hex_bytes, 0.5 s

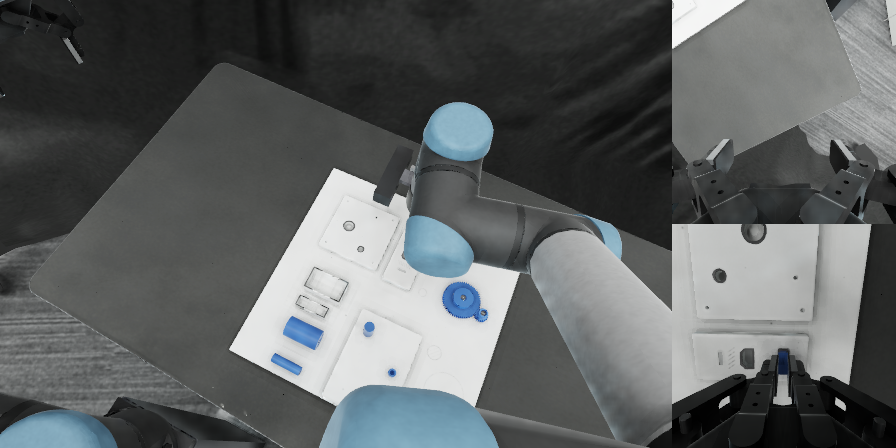R 142 722 329, 0 100 0, 44 0 90, 9. L -344 403 388, 0 100 -1, -83 -1 -56, 85. Camera 766, 0 90 43, 100 0 0

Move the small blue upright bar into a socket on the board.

80080182C800800800FFB800800800800800800016
